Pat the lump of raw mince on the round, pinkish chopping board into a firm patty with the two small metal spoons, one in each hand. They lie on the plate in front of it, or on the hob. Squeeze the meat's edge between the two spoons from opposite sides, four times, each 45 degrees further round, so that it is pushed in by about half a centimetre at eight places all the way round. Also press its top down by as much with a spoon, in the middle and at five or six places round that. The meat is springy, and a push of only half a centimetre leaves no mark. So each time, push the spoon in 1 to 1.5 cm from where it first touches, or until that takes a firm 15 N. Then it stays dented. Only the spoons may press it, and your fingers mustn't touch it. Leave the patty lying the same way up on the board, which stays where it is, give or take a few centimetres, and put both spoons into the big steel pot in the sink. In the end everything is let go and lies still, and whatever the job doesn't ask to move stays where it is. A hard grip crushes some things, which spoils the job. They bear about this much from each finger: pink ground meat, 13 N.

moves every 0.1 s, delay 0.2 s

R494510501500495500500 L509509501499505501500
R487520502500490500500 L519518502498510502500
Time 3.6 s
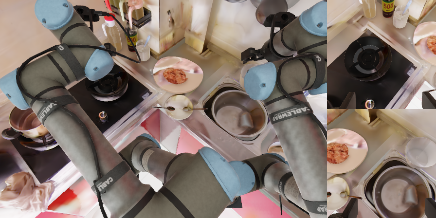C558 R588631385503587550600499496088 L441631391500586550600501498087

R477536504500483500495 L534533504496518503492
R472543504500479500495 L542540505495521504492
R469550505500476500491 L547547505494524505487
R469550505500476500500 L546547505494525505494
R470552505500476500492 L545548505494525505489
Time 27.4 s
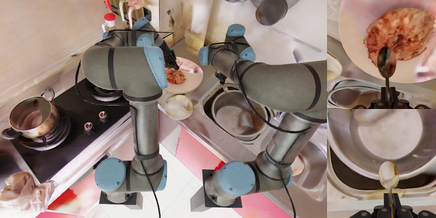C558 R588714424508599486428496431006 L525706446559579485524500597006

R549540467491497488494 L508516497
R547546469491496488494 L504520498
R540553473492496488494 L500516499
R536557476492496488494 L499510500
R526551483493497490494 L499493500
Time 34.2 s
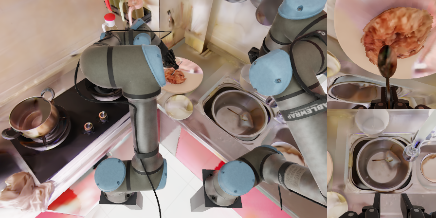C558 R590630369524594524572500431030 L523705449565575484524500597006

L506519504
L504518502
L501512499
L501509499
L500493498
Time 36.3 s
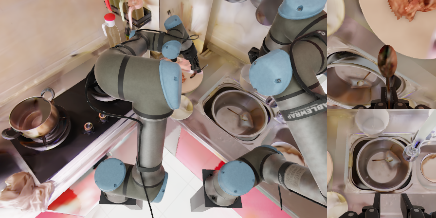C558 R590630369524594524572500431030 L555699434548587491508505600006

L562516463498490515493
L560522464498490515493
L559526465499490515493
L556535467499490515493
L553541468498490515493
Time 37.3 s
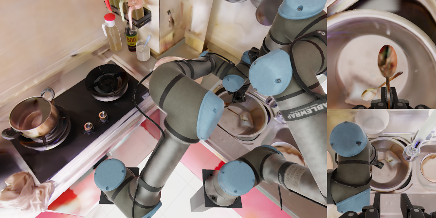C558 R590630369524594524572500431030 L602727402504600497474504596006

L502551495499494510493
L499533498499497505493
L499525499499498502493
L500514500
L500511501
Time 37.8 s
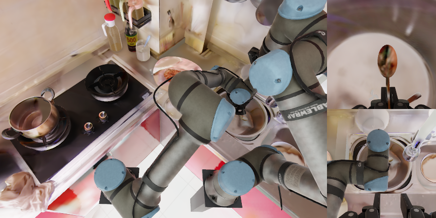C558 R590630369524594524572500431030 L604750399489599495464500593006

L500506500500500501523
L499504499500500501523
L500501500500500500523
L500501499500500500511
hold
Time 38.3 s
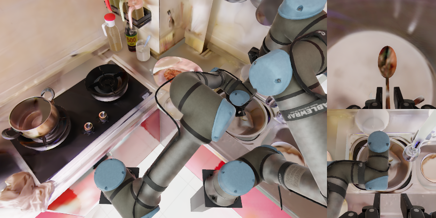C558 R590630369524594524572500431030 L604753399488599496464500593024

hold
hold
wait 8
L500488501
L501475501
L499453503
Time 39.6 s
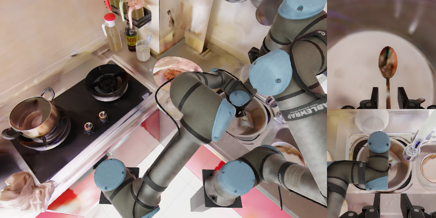C558 R590630369524594524572500431030 L604753399488599495464500593029

L498440503
L491433504
L486435505
L474440506
L467444506
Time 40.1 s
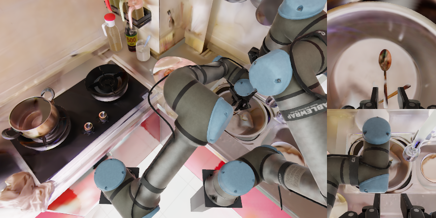C558 R590630369524594524572500431030 L603731399488599495464500593029

L453455506
L447464506
L439478506
L437485507
L445495506
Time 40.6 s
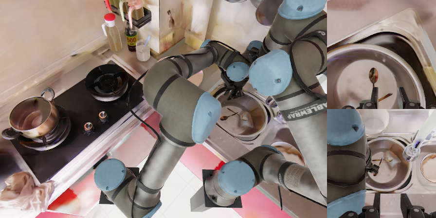C558 R590630369524594524572500431030 L585711402488599495464500593029

L455498505
L477501502
L489500501
hold
hold
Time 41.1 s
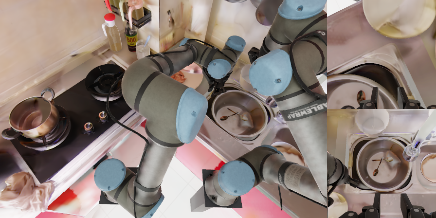C558 R590630369524594524572500431030 L565708405488599495464500593029

hold
hold
hold
hold
hold
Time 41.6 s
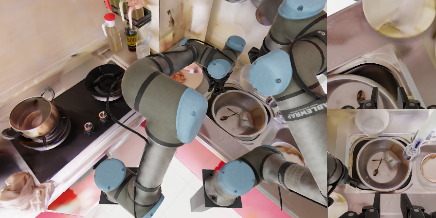C558 R590630369524594524572500431030 L565708405488599496464500593029

hold
hold
hold
hold
hold
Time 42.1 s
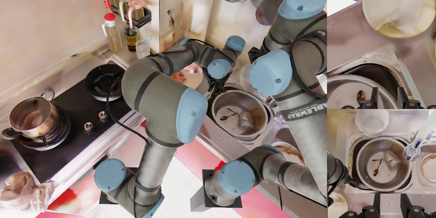C558 R590630369524594524572500431030 L565708405488599496464500593029

done
